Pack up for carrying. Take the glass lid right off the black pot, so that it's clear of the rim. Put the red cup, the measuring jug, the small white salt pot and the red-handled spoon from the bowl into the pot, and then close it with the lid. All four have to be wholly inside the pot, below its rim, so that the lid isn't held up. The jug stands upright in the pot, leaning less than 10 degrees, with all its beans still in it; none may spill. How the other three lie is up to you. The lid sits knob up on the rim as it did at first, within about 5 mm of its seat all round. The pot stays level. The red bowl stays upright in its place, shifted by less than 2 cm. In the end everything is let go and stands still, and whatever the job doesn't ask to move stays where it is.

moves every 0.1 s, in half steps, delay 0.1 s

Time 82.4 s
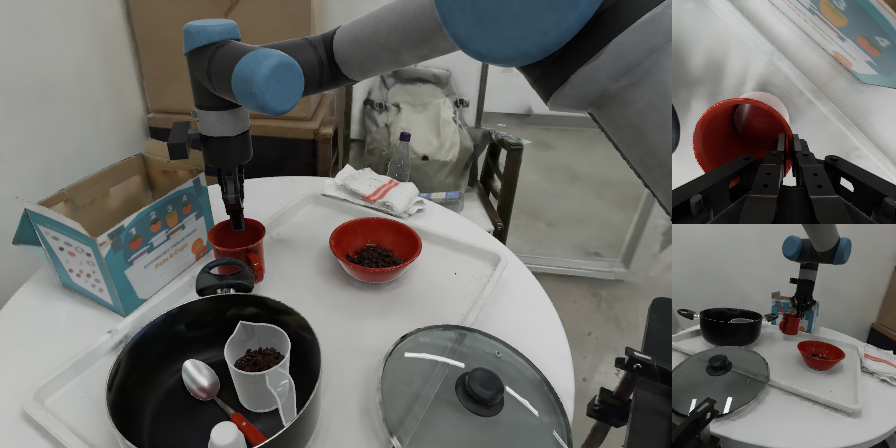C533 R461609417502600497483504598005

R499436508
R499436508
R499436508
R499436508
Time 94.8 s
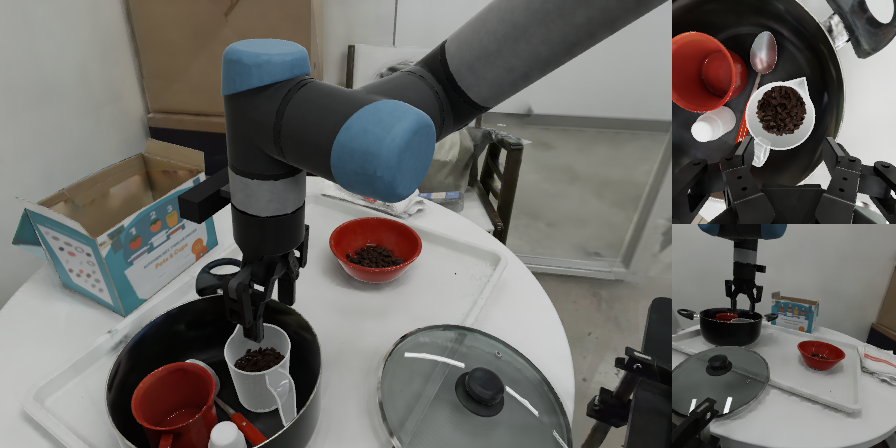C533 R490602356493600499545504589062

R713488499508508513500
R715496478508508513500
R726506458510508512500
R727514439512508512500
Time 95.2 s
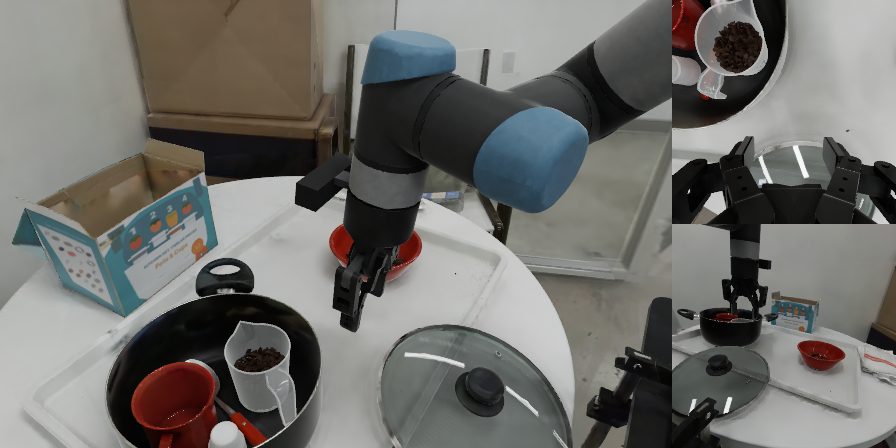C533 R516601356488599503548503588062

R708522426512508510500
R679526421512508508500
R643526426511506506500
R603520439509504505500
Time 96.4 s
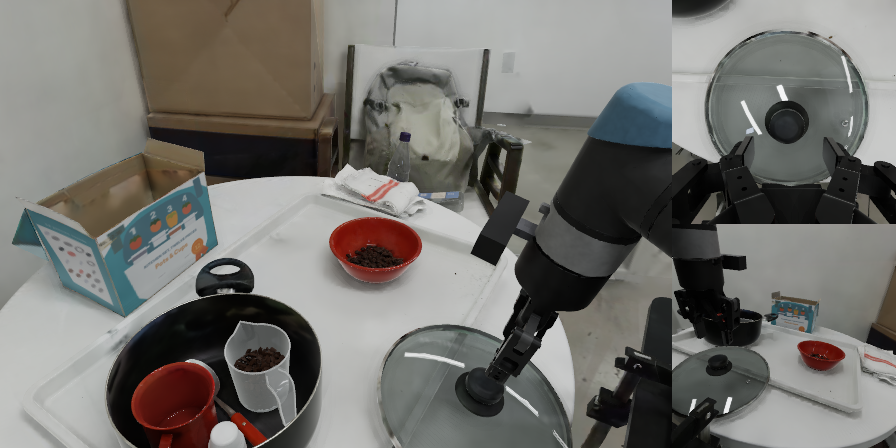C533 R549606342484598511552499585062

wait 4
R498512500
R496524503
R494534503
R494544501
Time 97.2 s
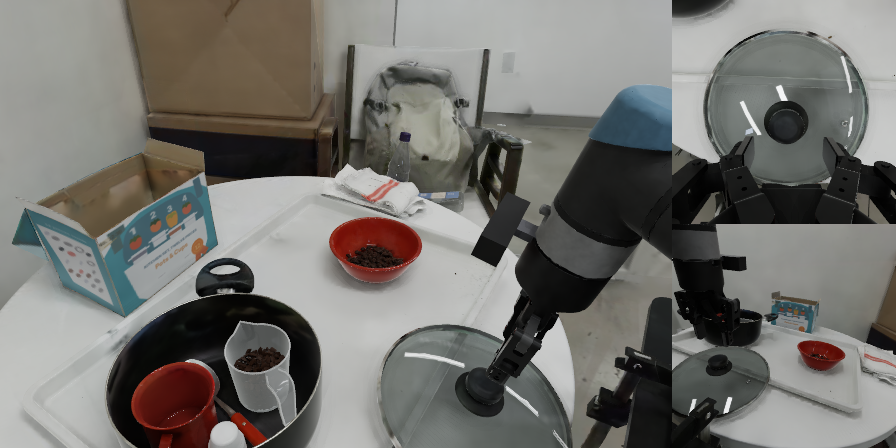C533 R549607343483598511552499585062

R494548501
R494548501
R494548501
R492548501
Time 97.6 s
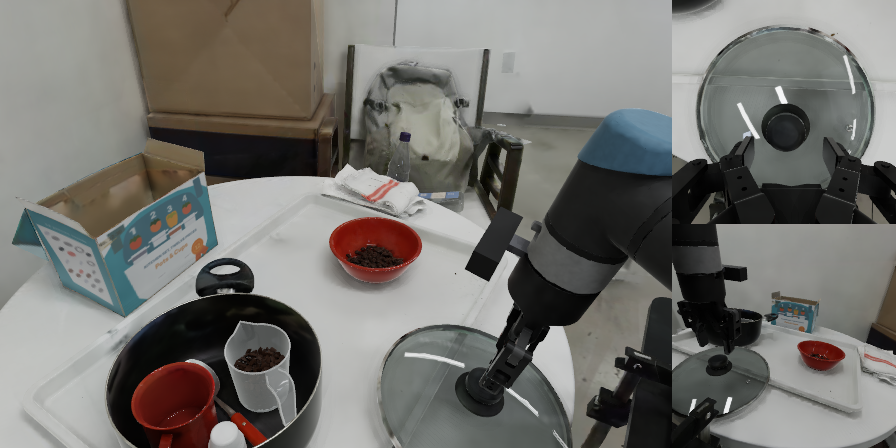C533 R548613344483598511552499585062

R492550501
R492542499
R494540499
R494536499
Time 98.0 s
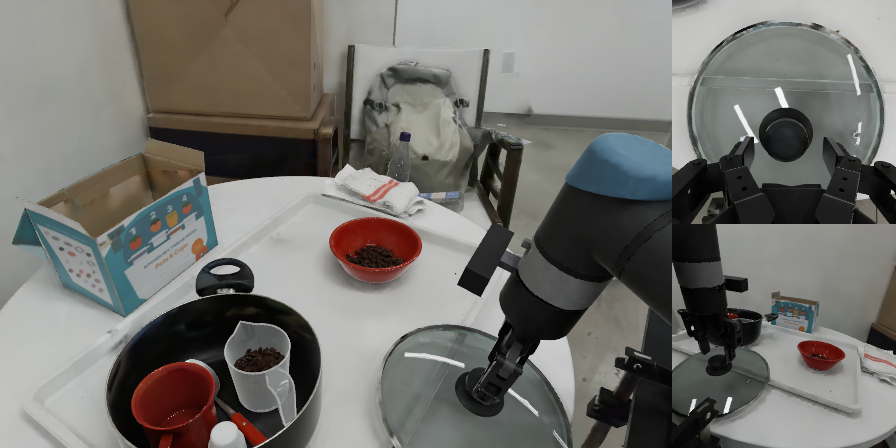C533 R547617344483598511552499585062

R496530499
R498524498
R500516498
R500510498
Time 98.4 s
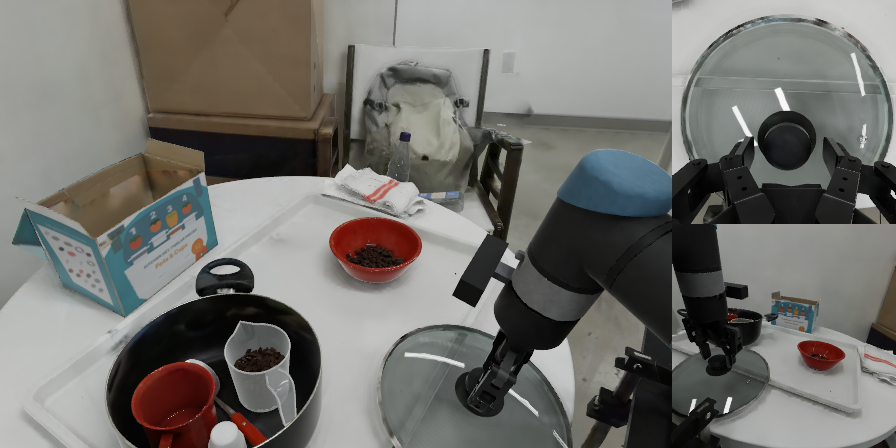C533 R546621344483598511552499585062

R500508498
R500506498
R500504498498498500460
R500502498498498500460
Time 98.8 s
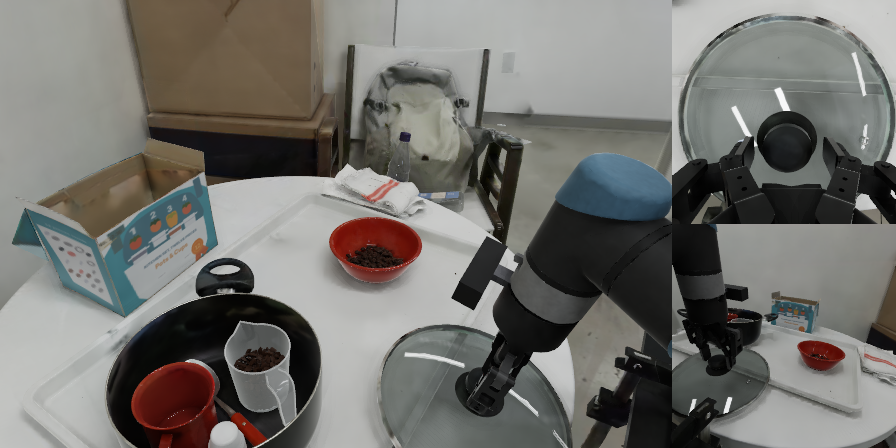C533 R546621344483598511552499585062

R500502498498498500460
hold
R500500500500500500460
R502496500500500500460
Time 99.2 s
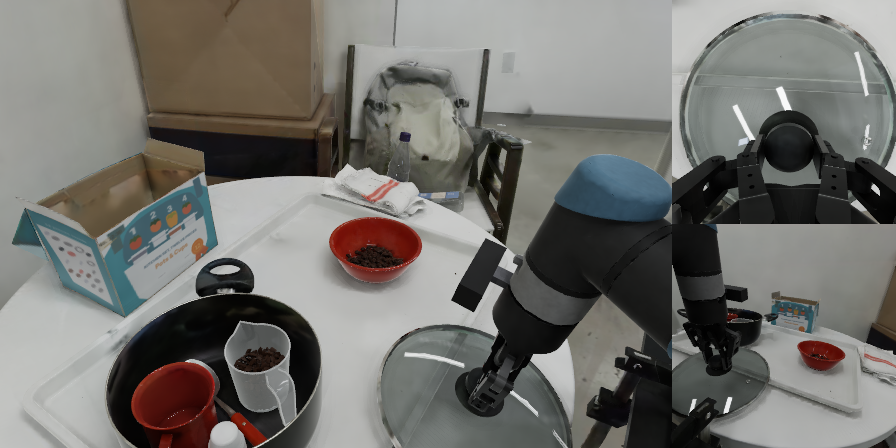C533 R546621344483598510551500586042

R502496500500502500460
R502496500500502500460
R502496500
R500496502
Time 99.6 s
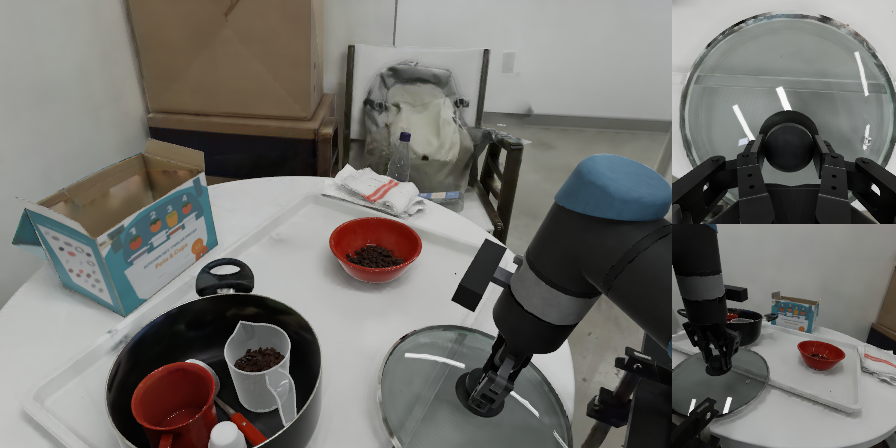C533 R546621344483598510552500586042

R500496502
R500496502
hold
hold
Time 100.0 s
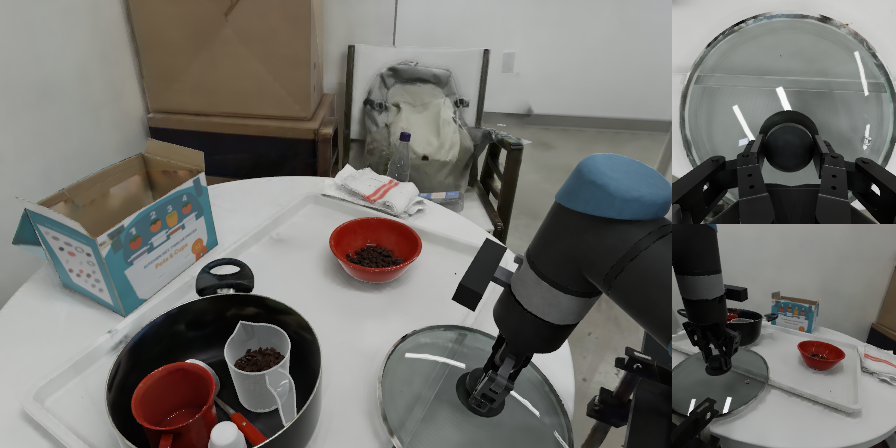C533 R547621344483598510552500585042

hold
hold
R500494500
R500490500
R500478500
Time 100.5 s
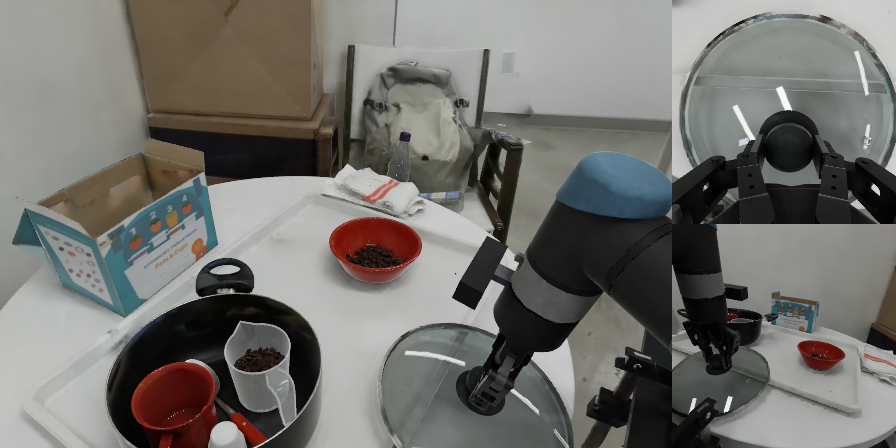C533 R547620344483598511552500585042

R500468500
R500460500
R498454502
R498452502
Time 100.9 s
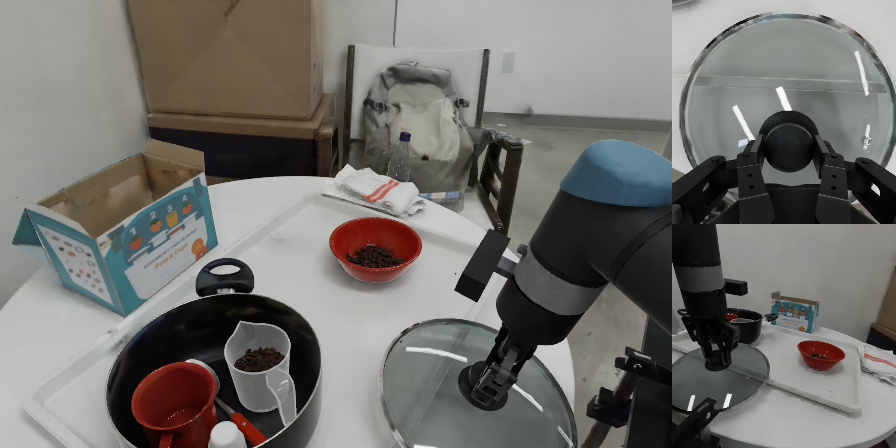C533 R547617343483598510552500585042

R498450502
R498456502
R498454502
R498454502
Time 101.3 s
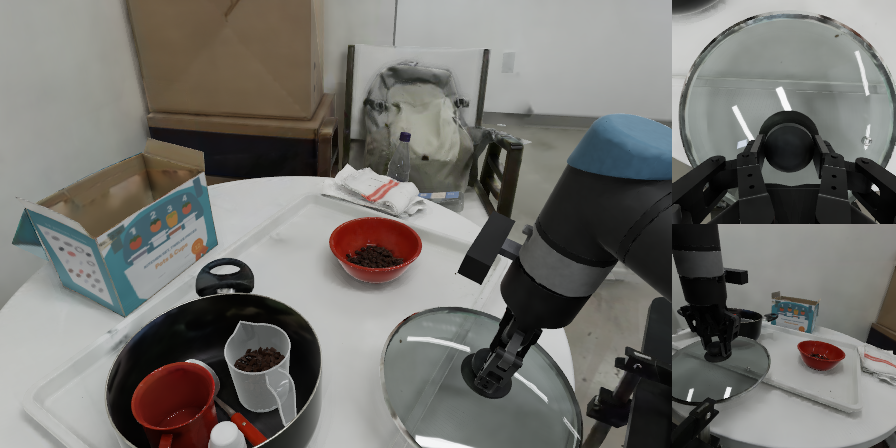C533 R547611343483598510552500585042

R498452502
R498450502
R498450502
R499450504
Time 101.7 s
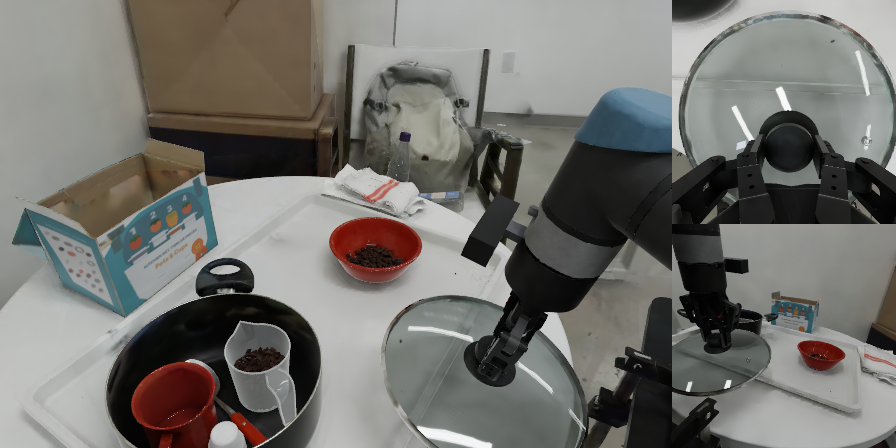C533 R547606343483598510552500585042

R499454504
R499466504
R498478502
R498486502
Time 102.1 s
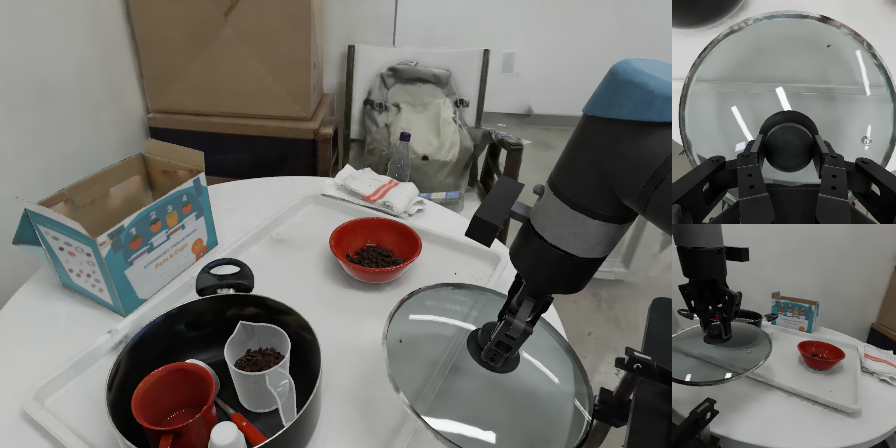C533 R547601343483598510552500585042

R498492502
R498496502
R496498503
R496498503
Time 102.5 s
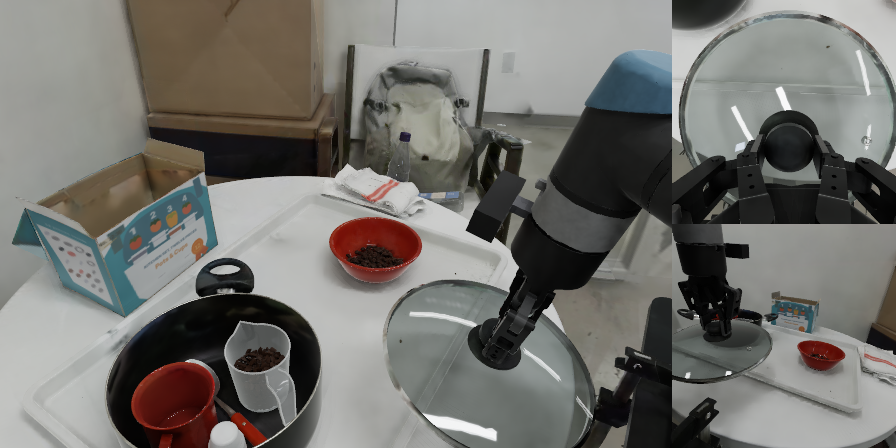C533 R547600344483598511552500585042

hold
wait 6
R494498503
R478492514
R450482527498500498490
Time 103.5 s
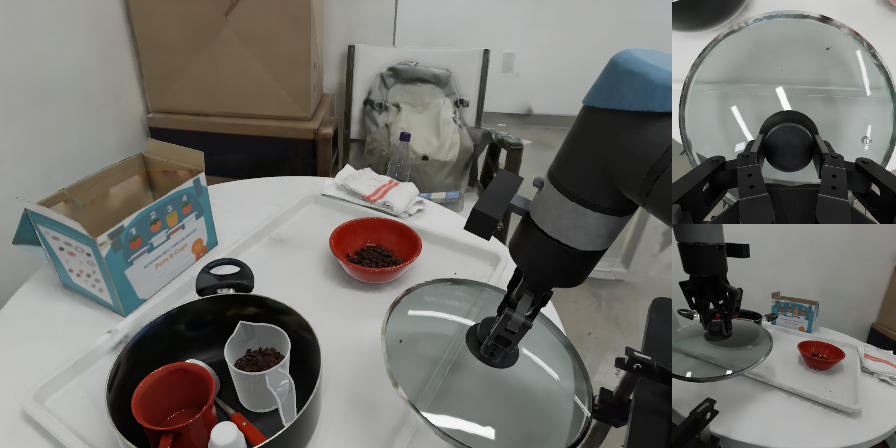C533 R546600344483598510552500585042

R414470542495500497490
R375462551493500495490
R337458553490500492490
R302458550490500490490
